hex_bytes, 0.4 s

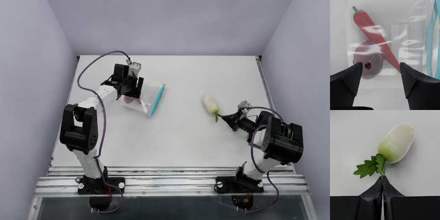R 298 907 485, -72 20 67, 68 2 73, 1. L -159 864 613, 24 74 63, 94 -2 -33, 65. Camera 967, 0 86 50, 100 0 0

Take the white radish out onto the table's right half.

7C392D76A76C7E5812FFF800800800800800800465
